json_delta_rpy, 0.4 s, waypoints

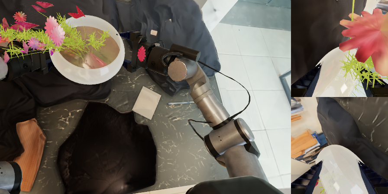R 660 23 136, 63 60 -49, -59 -4 -81, 89. L 646 251 136, 69 -53 -49, 59 3 81, 88. Camera 161 196 851, 35 -31 -88, -12 -95 29

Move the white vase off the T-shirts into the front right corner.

{"right": {"position": {"x": -0.8, "y": -0.1, "z": -1.6}, "rotation": {"roll": -0.2, "pitch": 0.2, "yaw": 0.1}, "grip": 0.82}, "left": {"position": {"x": -1.0, "y": -0.9, "z": -1.5}, "rotation": {"roll": 0.1, "pitch": 0.2, "yaw": -0.1}, "grip": 0.82}}
